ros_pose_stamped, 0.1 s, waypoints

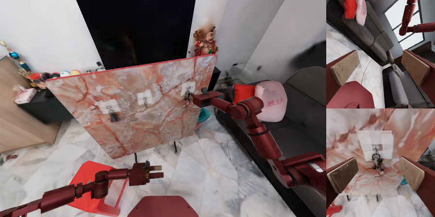R 740 -216 519, 86 27 -42, 30 -95 1, 64. L 354 13 337, 7 -99 -8, -57 -11 81, 68. Base. Camera 226 0 975, 65 -1 -76, -1 -100 0
right_pose: {position: {x: 0.7397, y: -0.2164, z: 0.5195}, orientation: {x: -0.833, y: -0.132, z: -0.532, w: 0.079}}
right_gripper: {position: 0.0644}
left_pose: {position: {x: 0.3540, y: 0.0127, z: 0.3367}, orientation: {x: 0.708, y: -0.200, z: 0.228, w: 0.638}}
left_gripper: {position: 0.0684}
base: {forward: 0.0000, left: 0.0000, turn_left: 0.000}

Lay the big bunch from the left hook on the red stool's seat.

right_pose: {position: {x: 0.7400, y: -0.2164, z: 0.5204}, orientation: {x: -0.834, y: -0.130, z: -0.530, w: 0.082}}
right_gripper: {position: 0.0640}
left_pose: {position: {x: 0.3891, y: 0.0003, z: 0.3255}, orientation: {x: 0.739, y: -0.215, z: 0.296, w: 0.566}}
left_gripper: {position: 0.0682}
base: {forward: -0.0001, left: 0.0000, turn_left: 0.001}
